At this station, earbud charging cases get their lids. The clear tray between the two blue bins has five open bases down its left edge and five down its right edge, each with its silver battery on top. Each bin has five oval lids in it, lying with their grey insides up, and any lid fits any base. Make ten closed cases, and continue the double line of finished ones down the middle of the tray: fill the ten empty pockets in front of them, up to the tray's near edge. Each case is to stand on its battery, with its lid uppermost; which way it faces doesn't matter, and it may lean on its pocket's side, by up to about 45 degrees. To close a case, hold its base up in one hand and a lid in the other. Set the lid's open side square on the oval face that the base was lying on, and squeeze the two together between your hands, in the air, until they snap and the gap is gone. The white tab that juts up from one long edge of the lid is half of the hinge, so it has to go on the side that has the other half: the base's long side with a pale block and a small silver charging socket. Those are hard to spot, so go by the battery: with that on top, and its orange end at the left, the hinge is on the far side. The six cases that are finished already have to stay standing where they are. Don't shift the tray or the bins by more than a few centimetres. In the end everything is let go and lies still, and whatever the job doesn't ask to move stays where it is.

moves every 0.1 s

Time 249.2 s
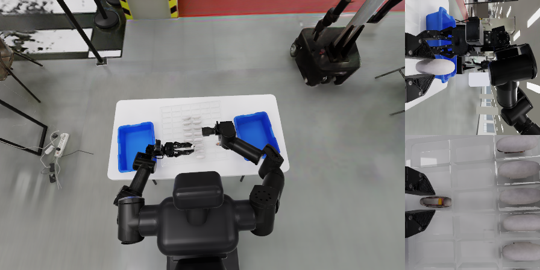C569 R530820364500600500494500600021e579735302 L487789343600500507507500400022e414756264

R499508499
R500507499
R499507499
R499508499
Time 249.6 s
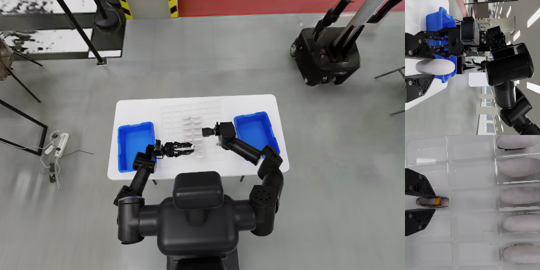C569 R530823364500600500494500600018e578736301 L487789343600500507507500400022e414756264

R500507499
R500504499
hold
hold
hold
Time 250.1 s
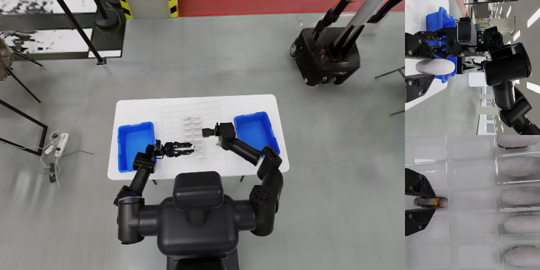C569 R530824364500600500494500600018e577736301 L487789343600500507507500400022e414756264

R499500499500500500482
R500500499500499500482
R500494500500499500488
R500488501500500500488
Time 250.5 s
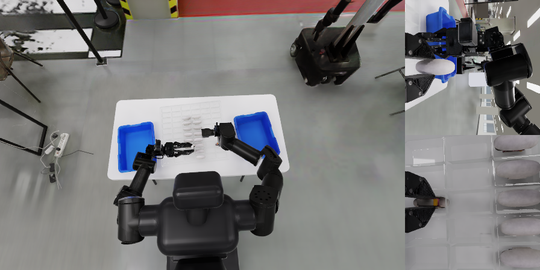C569 R529823363499600500494500600013e578736301 L487789343600500507507500400022e414756264

R502478504500500500488
R503471505
R500466504501501506490
R497465502501501513490
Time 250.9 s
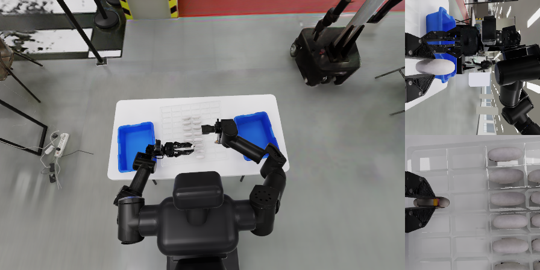C569 R527812363492600499493501600013e582733301 L487789343600500507507500400022e414756264

R497466498500501517490
R494468493500501519490
R493472490500501519490
R493477489500501519490
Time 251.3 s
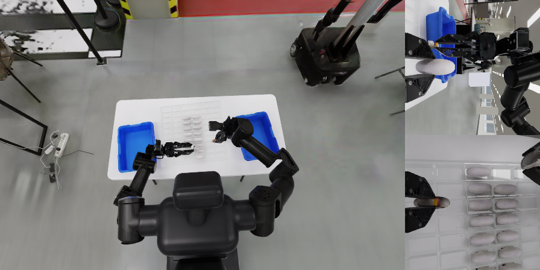C569 R522800360464593497494501600013e592733294 L487789343600500507507500400022e414756264

R493483488500501519490
R495487488500502518490
R495490487499502518490
R494491487499501518490
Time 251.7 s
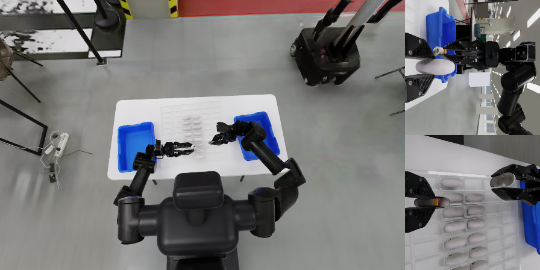C569 R516793354439579496494500600013e598736284 L487789343600500507507500400022e414756264

R493492488499501518490
R493493488499502518490
R492494489499502518490
R490495489499501519490
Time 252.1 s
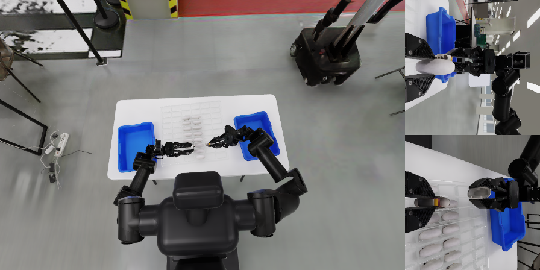C569 R511789349419558496495500600012e598740275 L487789343600500507507500400022e414756264

R486495490499501519490
R485497490498501519490
R484497492498501519490
R485499494498501517490
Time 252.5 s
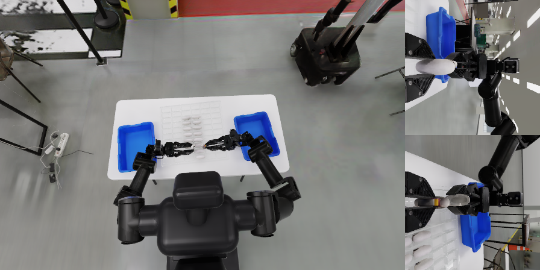C569 R504786345406533496496501600012e593746270 L487789343600500507507500400022e414756264

R490500496499501511490
R492500498499501509490
R492498499499500510490
R492500498499500509490
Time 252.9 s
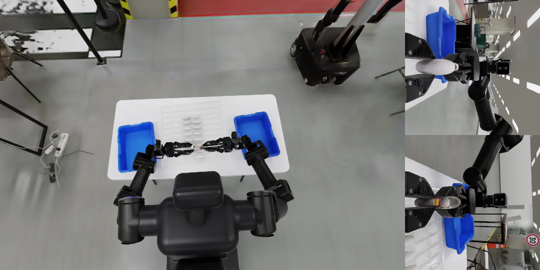C569 R500786344402518496496502600013e587751269 L487789343600500507507500400022e414756264

R493500499500500507490
R495500500500500505490
R495499501500500507490
R494498501500500510490
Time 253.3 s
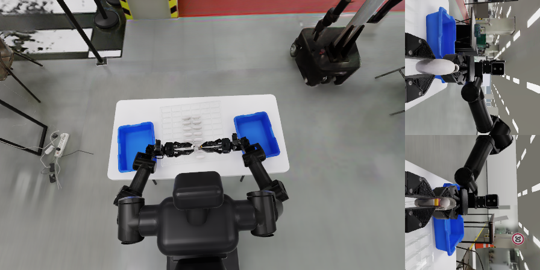C569 R498785343400508496496501600013e582753270 L487789343600500507507500400022e414756264

R493500501499501510490
R497500501499501505490
hold
hold
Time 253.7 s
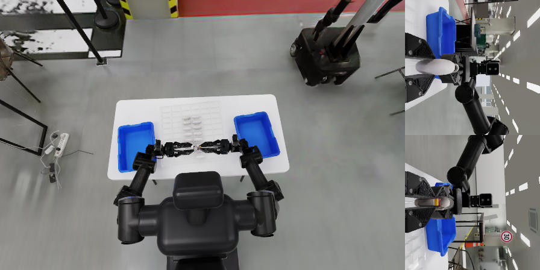C569 R496786343400501497497502600013e578755270 L487789343600500507507500400022e414756264

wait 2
R499501501
R496502501
R492501500
R490500499
R491500499
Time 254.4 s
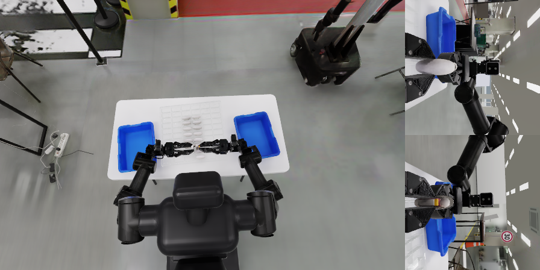C569 R494786343400501497497502600013e577755271 L487789343600500507507500400022e414756264

R491499498 L502500499
R491499497 L505499498
R491499495 L507499496
R492500494 L507500495
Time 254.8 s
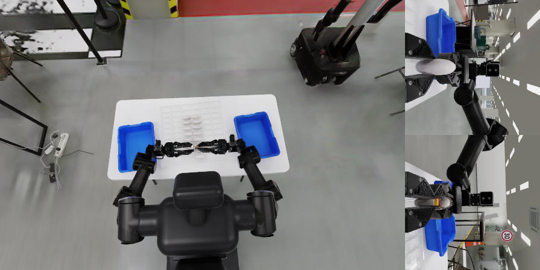C569 R492786343400501497497502600012e577755270 L487789343600500508508500400022e414756263

R493499494 L508500495
R494499495 L508500496
R495500496 L506500497
R495500496 L506500496
R495500496 L506500496
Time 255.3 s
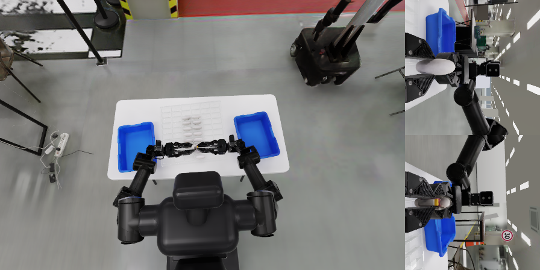C569 R492785343400501498498502600012e577755270 L487789342600500508508500400022e414756262

R495500496 L506500496
R495500496 L506500496
R495500496 L506500497
R495500496 L506500497
R495500496 L506500496
R495500496 L506500496
R495500496 L506500497
R495500496 L506500497
R499500496500499501540 L505501496
R503500496500499501540 L503501496500502502490
R515501498500499500540 L497504497500501508490
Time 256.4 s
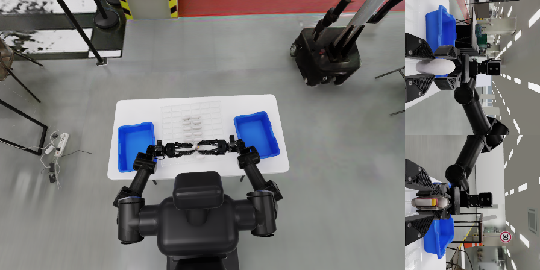C569 R493785342400500496496502600043e577755270 L488789342600503507507500400022e412755262

R526502499500500499523 L489506498500500514490
R534503502500501499511 L487507496499500518490
R533503501 L488507495499500519490
R532503501 L490507493499501519490
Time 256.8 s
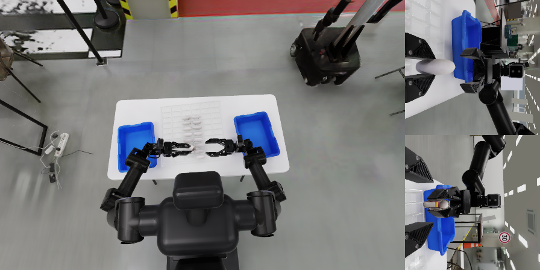C569 R504784342400500496496501600059e581754270 L482793341595529508509500400022e401750258

R533503501 L490509493499501520490
R533503501 L492509492500501520490
R532503501 L493509492500501519490
R528502502 L495510493499501519490
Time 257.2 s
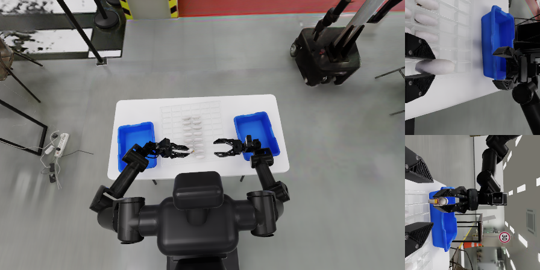C569 R516785342400500496496502600059e584752270 L478798338583556507509500400022e393745258

R524501502 L496511495499500519490
R518501502 L499510496500501519490
R515501502 L499511497500501519490
R509501501e508494504 L500511498500501519490
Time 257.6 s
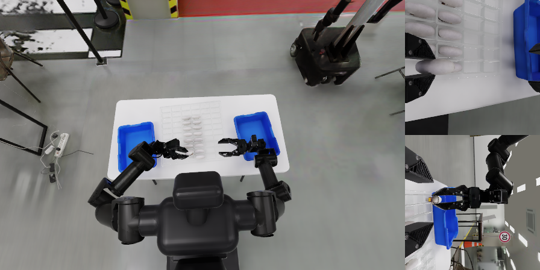C569 R522785343400499497497502600059e586751271 L475804337563577506510501400022e392743263

R505501501e508494504 L502512498500501519490
R501503499 L504511498499501519490
R501502500 L504511499499501519490
R502501500 L505511501500501519490
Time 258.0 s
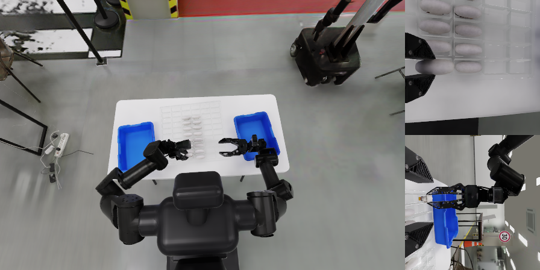C569 R523785343400500496496502600059e587750272 L474810336538592505510501401022e398742274

R502501500 L504512500500501519490
L503513500499501519490
L502513501499501520490
L501513502500501518490
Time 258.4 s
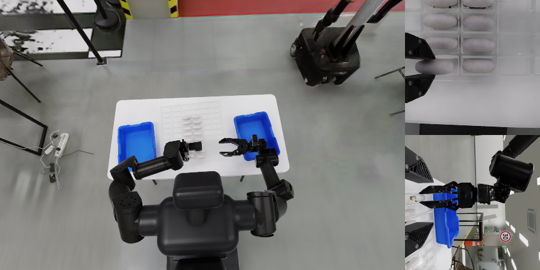C569 R523785343400500496496502600059e588749272 L475816336511599503510502400022e409741288

Re506496503 L501512503500501515490e531498521
Re506495504 L499508502500501509490e520501509
R500502499 L501508500500501503490
L499508502
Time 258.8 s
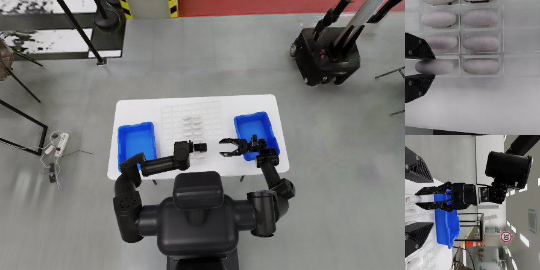C569 R523785343400501496496502600059e589749272 L475819336501600503508503400022e416740293

L500508500500500501490
L501506499
L501506499
L500508499e506509492
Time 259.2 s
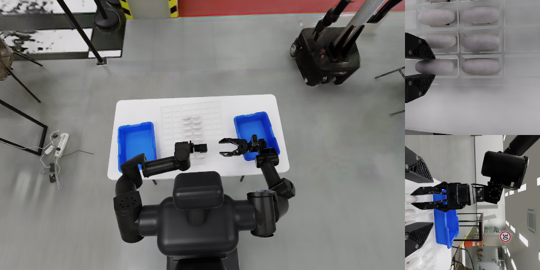C569 R523785343400500496496502600059e589749273 L474822337500600503508503400022e417742292

L501508500e506510491
L501506497
L501502499
Re504497502
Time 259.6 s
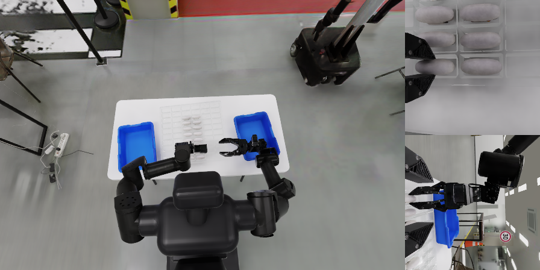C569 R523785343400500497497502600059e589748273 L474824336500600503508503400022e418744289

Re504497502
hold
hold
hold
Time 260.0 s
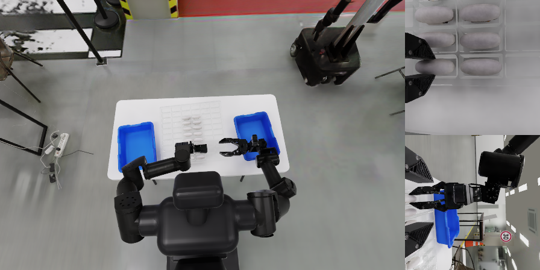C569 R523785343400501496496502600059e590748273 L475824336500600503508503400022e418744290

L500500500500500501516
L500500500500500501516
L499490500500500500514
L497481501500499500506
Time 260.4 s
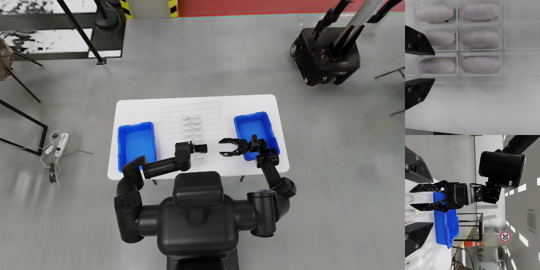C569 R523785343400500496496502600059e590748273 L475821336500600502509502400036e417743290

L488469502501500497500
L480462501501501494500e465490492
L473464502502500490500e456494478
L473472499501500487500
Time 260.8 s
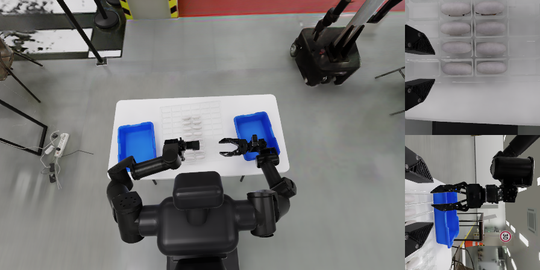C569 R523785343400500496496502600059e590748273 L467808336511599503508502400037e404739285

L471478497500499487500
L472480499501499487500
L474485498501499489500
L478489498501499491500
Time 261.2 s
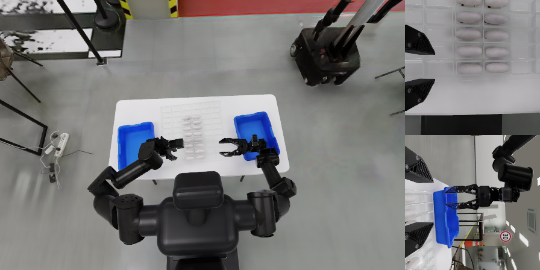C569 R523785343400500496496502600059e590748273 L457800335528596505508502400037e390737271

L483492498500499493500
L486494499500499495500
L489495499501500496500
L491496498500500496500
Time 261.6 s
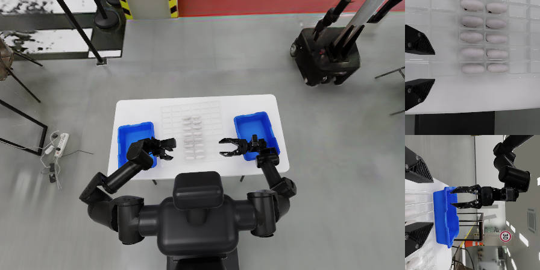C569 R523785343400500496496502600059e590748273 L452797335536593505508502400037e385735264

L492497499500499496500
L492498500500499496500
L492499499500500496500
L491498499500500497500
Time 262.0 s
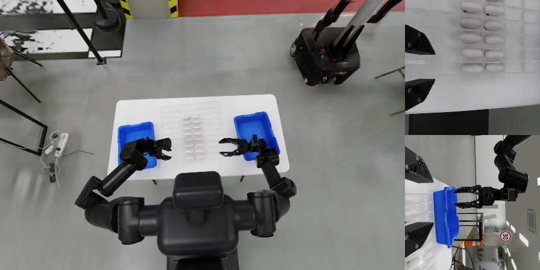C569 R523785343400500496496502600059e590748273 L450796335542591506508503400037e383734260

L493499499
L496501500
hold
hold
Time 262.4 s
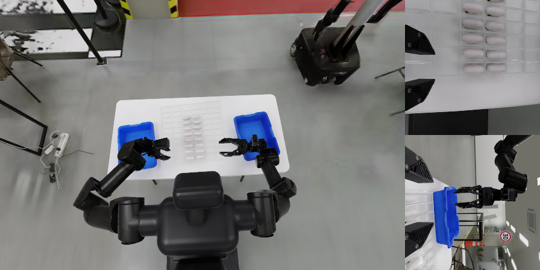C569 R523785343400500496496502600059e590748273 L449796335542590506508503400037e382733259

hold
hold
hold
hold
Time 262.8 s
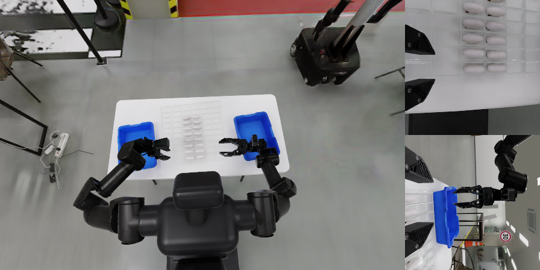C569 R523785343400500496496502600059e590748273 L448796335542591506508502400037e382733259

hold
hold
hold
hold
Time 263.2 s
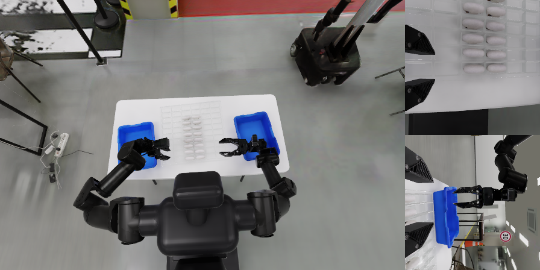C569 R523785343400500496496502600059e590748273 L448796335542591506508502400037e382733259

hold
hold
hold
hold
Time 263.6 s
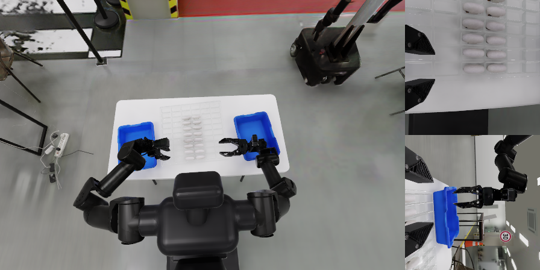C569 R523785343400500496496502600059e590748273 L448796335542591506508502400037e382733259

done
